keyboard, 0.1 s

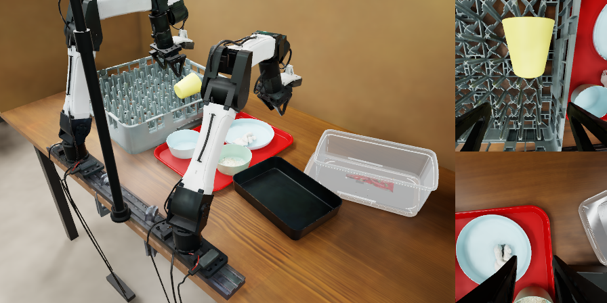R 155 564 1025, 23 95 21, 63 2 -78, 42. L -195 504 1202, 12 99 10, 65 0 -76, 85. Camera 711, 0 58 82, 100 0 0

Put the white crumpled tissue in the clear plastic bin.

R> a11 f5 w8 q3 z8
